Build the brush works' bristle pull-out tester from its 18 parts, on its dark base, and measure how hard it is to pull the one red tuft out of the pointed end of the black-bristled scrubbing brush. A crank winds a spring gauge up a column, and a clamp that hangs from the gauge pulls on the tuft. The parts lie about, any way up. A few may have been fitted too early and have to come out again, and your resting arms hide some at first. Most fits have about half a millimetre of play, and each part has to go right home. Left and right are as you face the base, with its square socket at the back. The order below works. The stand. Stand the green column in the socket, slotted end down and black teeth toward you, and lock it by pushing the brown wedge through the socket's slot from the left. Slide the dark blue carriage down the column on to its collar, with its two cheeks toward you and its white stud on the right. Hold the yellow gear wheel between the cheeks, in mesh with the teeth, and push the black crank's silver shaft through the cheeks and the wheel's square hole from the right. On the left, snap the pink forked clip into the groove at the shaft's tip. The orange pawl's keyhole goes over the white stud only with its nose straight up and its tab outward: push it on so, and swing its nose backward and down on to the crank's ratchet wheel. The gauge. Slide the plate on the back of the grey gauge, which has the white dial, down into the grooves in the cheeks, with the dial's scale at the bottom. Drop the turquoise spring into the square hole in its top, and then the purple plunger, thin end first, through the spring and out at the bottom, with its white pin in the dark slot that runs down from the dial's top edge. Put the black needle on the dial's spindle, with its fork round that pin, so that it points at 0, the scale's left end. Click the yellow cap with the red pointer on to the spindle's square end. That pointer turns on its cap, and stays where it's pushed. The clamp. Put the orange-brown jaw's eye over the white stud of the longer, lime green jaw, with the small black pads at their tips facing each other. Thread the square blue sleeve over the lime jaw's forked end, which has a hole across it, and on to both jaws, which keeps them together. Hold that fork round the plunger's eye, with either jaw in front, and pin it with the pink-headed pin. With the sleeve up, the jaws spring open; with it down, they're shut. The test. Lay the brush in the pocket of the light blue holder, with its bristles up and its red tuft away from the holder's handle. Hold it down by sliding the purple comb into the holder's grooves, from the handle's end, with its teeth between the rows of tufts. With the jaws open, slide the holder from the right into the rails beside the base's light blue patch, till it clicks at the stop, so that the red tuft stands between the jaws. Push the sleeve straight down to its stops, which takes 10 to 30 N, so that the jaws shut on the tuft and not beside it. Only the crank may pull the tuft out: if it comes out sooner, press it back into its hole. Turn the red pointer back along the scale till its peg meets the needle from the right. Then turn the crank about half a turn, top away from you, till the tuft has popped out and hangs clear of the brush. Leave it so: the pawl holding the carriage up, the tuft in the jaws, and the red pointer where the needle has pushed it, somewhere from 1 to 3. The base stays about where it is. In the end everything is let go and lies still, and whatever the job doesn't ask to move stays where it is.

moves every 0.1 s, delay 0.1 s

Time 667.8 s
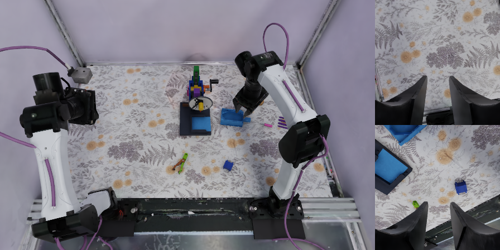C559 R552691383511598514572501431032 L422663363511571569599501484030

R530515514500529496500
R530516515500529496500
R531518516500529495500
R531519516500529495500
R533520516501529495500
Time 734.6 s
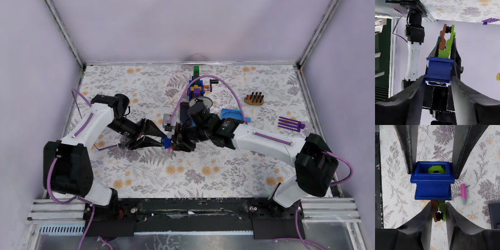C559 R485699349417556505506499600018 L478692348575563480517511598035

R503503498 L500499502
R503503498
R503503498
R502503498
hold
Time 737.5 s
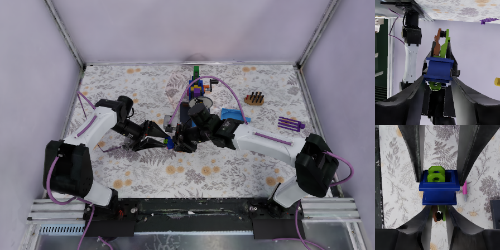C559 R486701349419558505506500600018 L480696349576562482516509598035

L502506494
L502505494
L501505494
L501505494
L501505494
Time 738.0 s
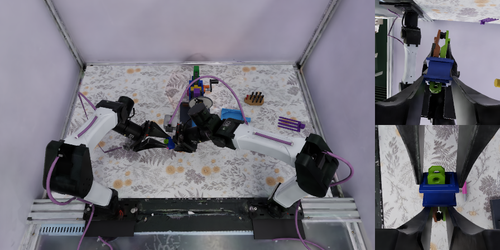C559 R486701349419558505506500600018 L481696349577562482516509598035

R499498500 L501504494
R498498501 L500504496
R497497501 L500500500500500500490
R497496501
R497496501
R497496502
R505493505500501504490 L500500499500500500524
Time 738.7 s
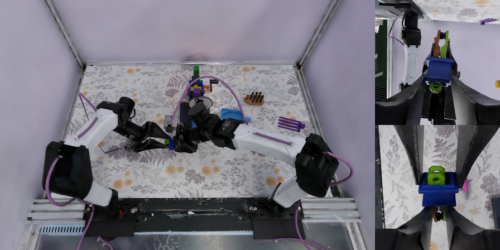C559 R487701349419559505506501600018 L481697349577562482516508598035

R513489508500502507490 L501500500500500500524
R526486511501503513490 L500500500500499500520
R543490510500504515490 L498500502
R539496504500503512490 L497502502
R539499499501502513490 L494500502
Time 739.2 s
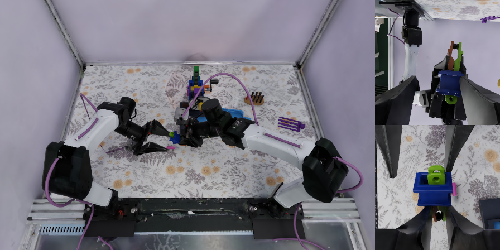C559 R492695355411545510510498599018 L482696349577561482517508598059

R539504494501500513490 L492497503
R537513489498499509490 L492496503
R539512499496501508490 L487492505
R536509505495500509490 L484487506
R540515508493500508490 L481484508
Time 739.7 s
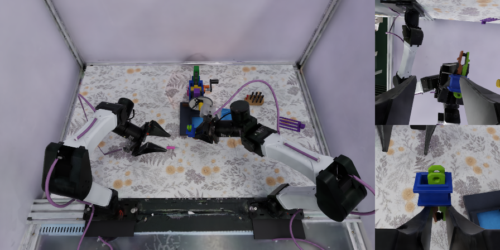C559 R504690359405526516514493599018 L480696348577561482515509598059

R542520511492500508490 L483493508502502504500
R538519511493498508490 L486504507500503508500
R534521511493497508490 L489514507499503512500
R530528515492497507490 L489522509500502515500
R526532516492497507490 L490527511501501517500
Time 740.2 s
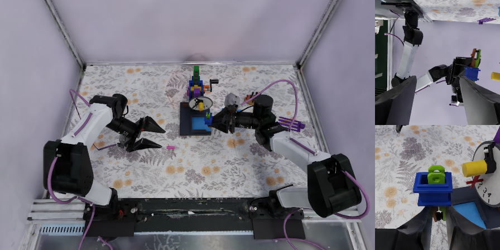C559 R519690371403512520519493598018 L476694351575564483515509598059

R522532517493497506490 L492530512501501518500
R519535518494498505490 L493533515502500519475
R517536519495498505490 L494535517503500520475
R515536520495499504490 L494535519504499519482
R510537521496499504490 L494537521505498520500
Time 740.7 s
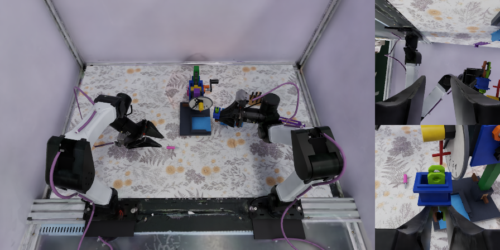C559 R527700383402504519518495598018 L474702352562576482515511598034

R505535523497500503490 L494538522505497520500
R502535522498500503490 L494539521505497519500
R495534518496501502490 L494542522506495520500
R491530513496501502490 L493543522506494520500
R488524509495502502490 L494540522507494519500
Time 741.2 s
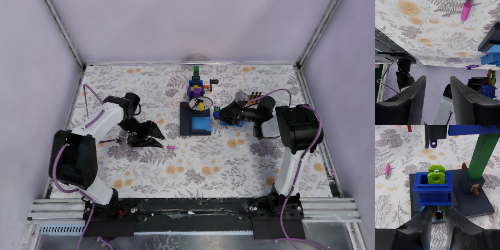C559 R528712393401500517517492598018 L474713357547587487511509599034

R487518505494502501490 L494535522507495516500
R487515501492502500490 L494530521506495514500
R490513501491504500490 L494527518506496512500
R493514502490505499490 L495524516505496510500
R495517502488506499490 L495521512504497509500
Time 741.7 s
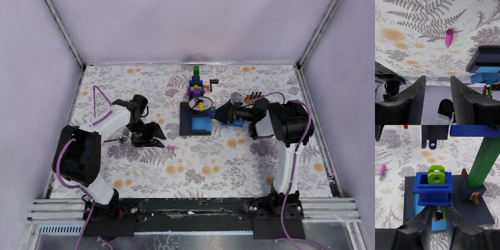C559 R523713394401496513513487598018 L474722362536593494506504600034

R498517502487505499490 L496519511503497508500
R499517502487505499490 L496519510503498507500
R501518502487505499490 L496519509502498507500
R501518501487505498490 L496519508502498507500
R501518500487505498490 L496516508502499506500
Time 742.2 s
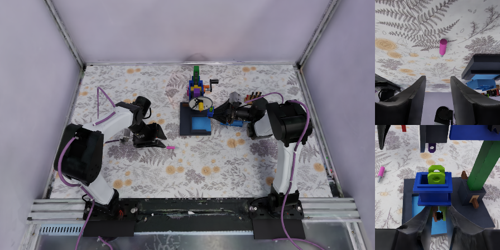C559 R522713395401496513513487598018 L474725363532595497503502600034

R501517500488505498490 L496513507502499505500
R501517500488505498490 L495511506501499505500
R501516498489504498490 L495511505501499505500
R501514496490502499490 L495511504501499505500
R501511495492501499490 L495511504501500505500
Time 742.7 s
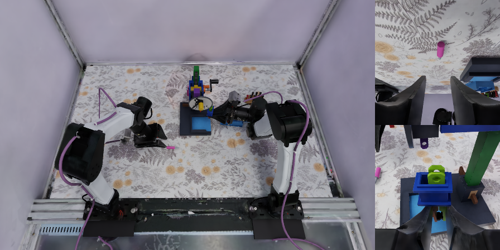C559 R522715396402497518518492598018 L474726364531595498502501600034

R500507495495500499490 L496509503500500504500
R500504496 L497506503
R500501497 L499502502
R500498499 L500499502
R500497500 L500498501
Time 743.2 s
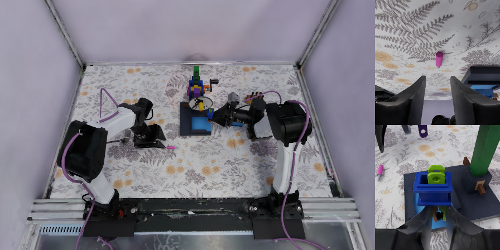C559 R522718395402500519519499598018 L473729365528596498502502600034

R500497500 L501498501
R500497500 L501498501
R500497500 L501498501
R500497500 L501498501
R500497500 L501498501
R500497500 L501498501
R500497500 L500498501
R500497500 L500498501
R500497501 L500498501
R500497501 L500498501
R500497501 L500498501
R500497501
R500497501
R500498501
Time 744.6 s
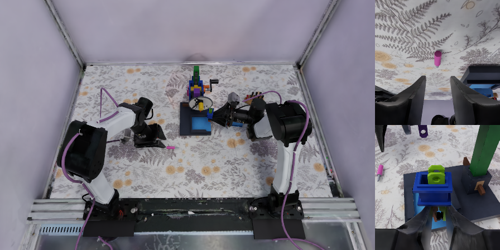C559 R522718395402500519519498598018 L473729365528596498502501600034

R500498500
L502508500
L505515500501501501500
L506520500
L505522499
L503522497
L501521497
L501520497
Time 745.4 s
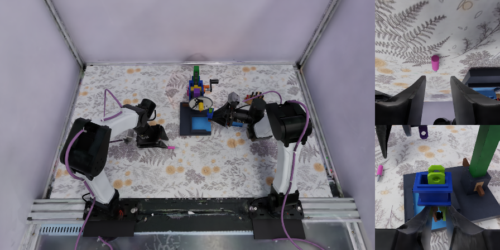C559 R522718395402500519519498598018 L475732366528596500504499600034

L501519496
L501519496
L501518495
L500517495
L499516495
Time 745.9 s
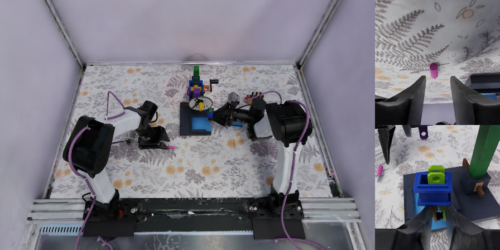C559 R522718395402500519519498598018 L476736367528596500505499600034

L499513495
L499512495
L498511494497499501500
L498511494497499501500
L498511494497499501500
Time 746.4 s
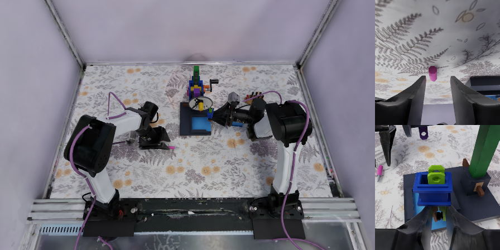C559 R522718395402500519519498598018 L477737367528596500505498600034

L498510494498499501500
L498508494
L498506496
L500502499
hold
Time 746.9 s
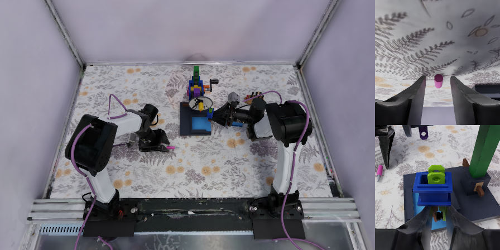C559 R522718395402500519519498598018 L476739365527596498504500600034

hold
hold
hold
L499500500499500500472
L499500500499500500472
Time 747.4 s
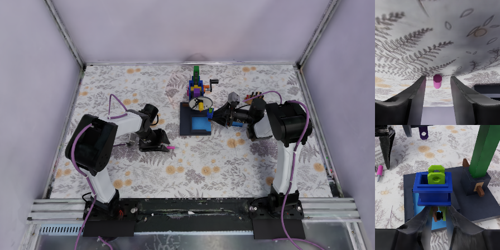C559 R522718395402500519519498598018 L476739365527596499504500600029

L500500499499500500482
hold
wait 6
R500499501 L500496501
R500498501 L500492500
R491499501501498500490 L500482500
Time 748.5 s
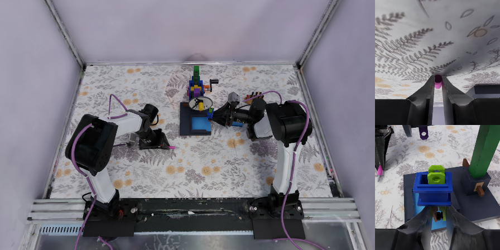C559 R522718395402500519519498598018 L476739365527596498504501600011

R481500501501496500490 L500472501
R476501501501494500490 L502459507505500499491
R474503503500493500490 L503448512509501499491
R482507504498495500490 L503452511510501498491
R486514504496495499490 L501455517516502498491
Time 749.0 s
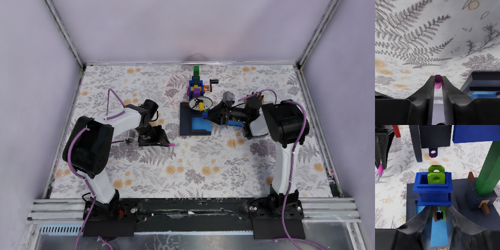C559 R516715394401498513513493599018 L477731366527596499504500600011

R486518502495494499490 L500462520520503498491
R486517501494493499490 L500466526525504499491
R487515500495493499490 L501467532529504498491
R492514500494495499490 L502471537532504498491
R495514500494497498490 L502475538533504498491
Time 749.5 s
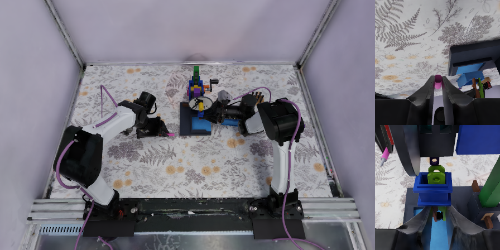C559 R512715395400497506506491599018 L476721373528595517505481598011

R496514500494498498490 L502477537534503498491
R497515500494499498490 L502474539535503498491
R497513501495499499490 L502471540537502498491
R497512502495499499490 L502468541538502497491
R497511501496500499490 L502466539539501497491
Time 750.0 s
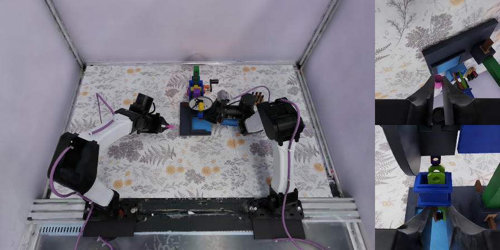C559 R511717395400498504504493600018 L476720382528586542508454588011

R498508500496500499490 L501465537539500497491
R499504500 L502461535540499497491
L502457533540498497491
L505454529541498497491
L508451526541497496491
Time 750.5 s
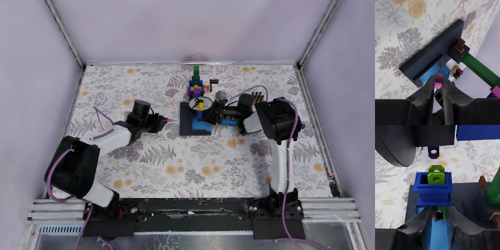C559 R511719395400499503503497600018 L474720390527570566508430571011

L513451521537497496491
L515451517533497495491
L516455515528497495491
L512462512523496496491
L509471510517496497491
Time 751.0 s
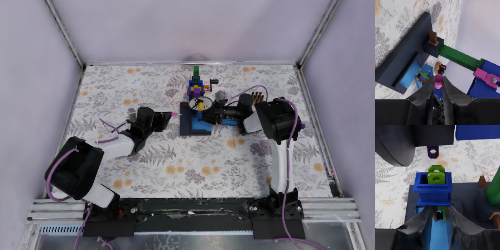C559 R511719395400499503503497600018 L479713394527548583506413549011

L507476508513497497491
L507479506511498497491
L508480505510498497491
L508480505510498497491
L505480506509498497491
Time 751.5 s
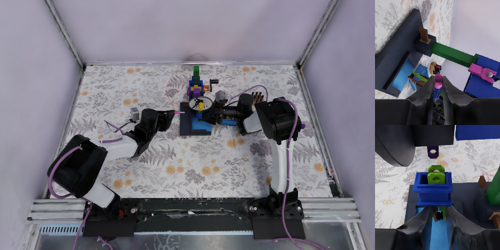C559 R511719395400499503503497600018 L483711394526543586506410543011

L503478507509498496491
L501478507509498496491
L502477507509498496491
L502478507509499496491
L502479506508499496491
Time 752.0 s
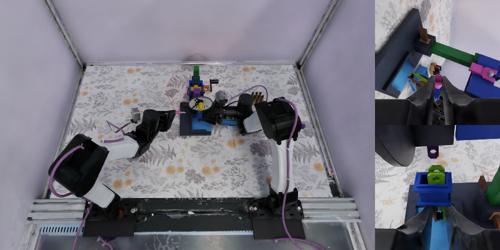C559 R511719395400499503503497600018 L483711395525542587506409542011

L502483504506500497491
L502487502505500498491
L501491501503500499491
L501494500
L500496499
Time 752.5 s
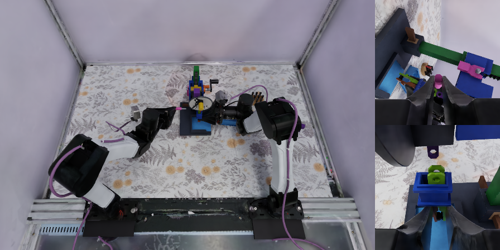C559 R511719395400499503503497600018 L484707396525536590503407537011

L500497499
L500498499
hold
hold
hold
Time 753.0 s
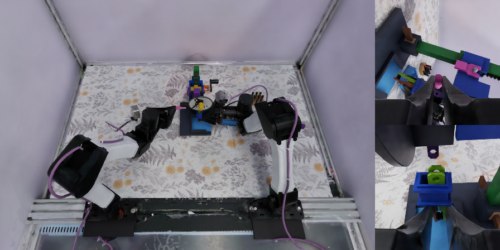C559 R511719395400499503503497600018 L484706396525535590503407536011

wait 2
R497500499
R494500499
R492501499500499500490
R490501499
R490501500500501500490
R493501500
R496501501
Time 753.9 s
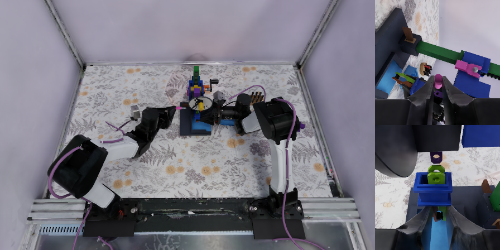C559 R508719394400499501501497600018 L484706396525535590503407536011

R498501501
R499501502
hold
hold
hold
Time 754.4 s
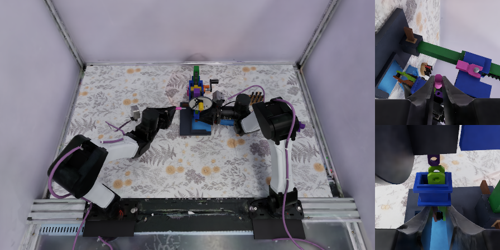C559 R508719395400499503503497600018 L484706396525536590504407536011

hold
hold
R500501498
hold
R500501498
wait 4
R500500499
R500499499
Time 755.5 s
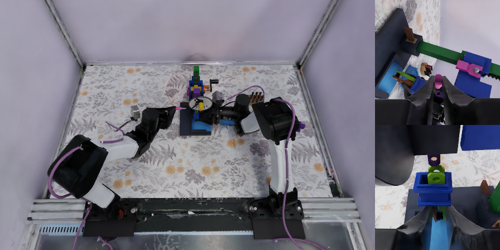C559 R507719394400499503503497600018 L484706396525536590504407536011

R500497499
R500496499
R500495500
R500495500
R499495500
R498495500
R498495500
R498495501
R498495502
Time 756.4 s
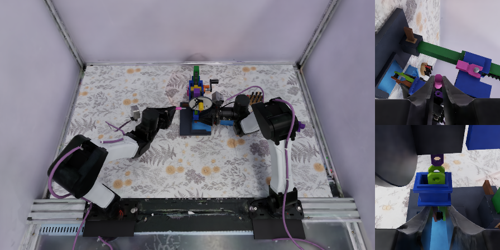C559 R507720394400500503503497600018 L484706396525536590504407536011

R498495502
R498495502
R497495502
R498495502
R498495502
R499494502
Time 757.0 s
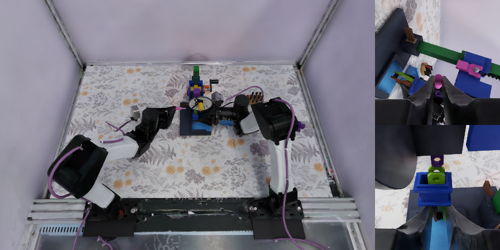C559 R507720394400500503503497600018 L484706396525536590504407536011

R499493501
R499492501
R500491501
R500491501
R500491501
R500491502
R500491502
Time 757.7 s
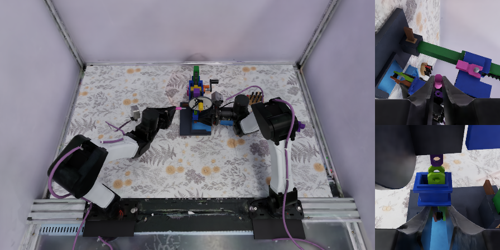C559 R507720394400500503503498600018 L484706396525536590504407536011

R500491502
R500493501
R500497501
hold
hold
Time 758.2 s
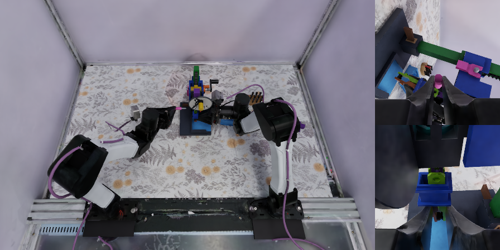C559 R507717394400499503503497600018 L484706396525536590504407536011

hold
R500499501
R500498501
R500496501
R500495501
R500493501
R500492501
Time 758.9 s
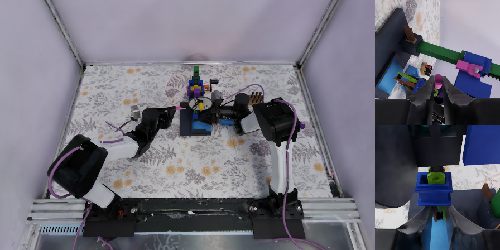C559 R507718394400500503503498600018 L484706396525536590504407536011

R500493501
R500494501
R500496501
R500496501
R500496501
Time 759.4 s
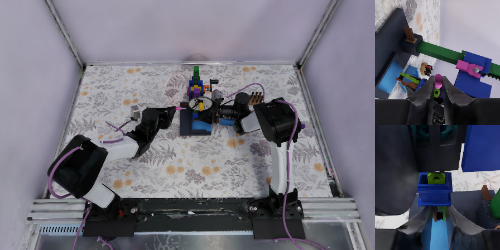C559 R507716394400500503503498600018 L484706396525536590504407536011

R500497501
R500498501
hold
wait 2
L505501502500504499491
L509502503500506499491
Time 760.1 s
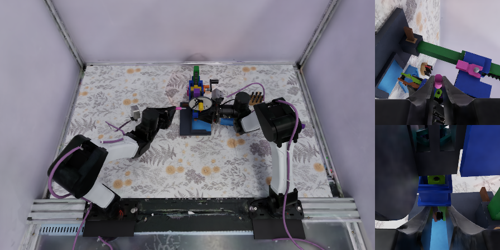C559 R507716394400500503503497600018 L484706396525536590504407536011

L510502504500507499491
L511501504500505499491
L511502505
L510502505
L509504505
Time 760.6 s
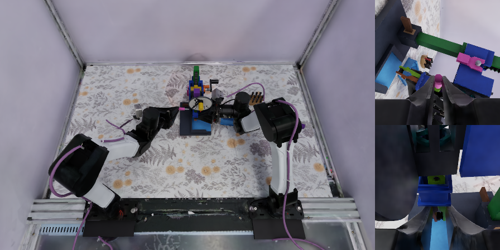C559 R507716394400500503503497600018 L487706396532536588504407536011

L509504504
L508504504
L506503505
L502504506
L500505507
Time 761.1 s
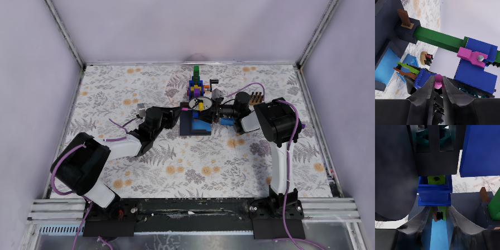C559 R507716394400500503503497600018 L490706395534535587505407536011

L499505507
L499505507
L499505506
L499504505
L499502503
L500498502
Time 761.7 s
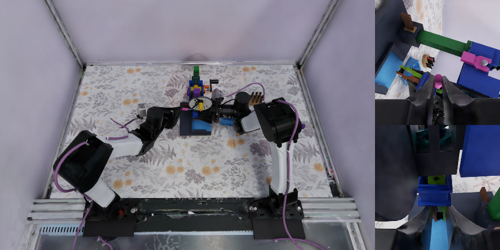C559 R507716394400500503503497600018 L490707396532537587506407537011

L500497502
L501498501
hold
hold
hold
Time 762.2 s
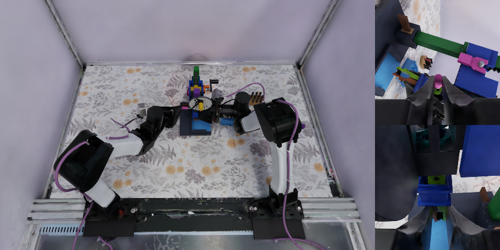C559 R507716394400500503503497600018 L490707397531535588504407536011

hold
L502500499
L503500500
L504500500
L504501500
L503501499
L502501499
L502501499
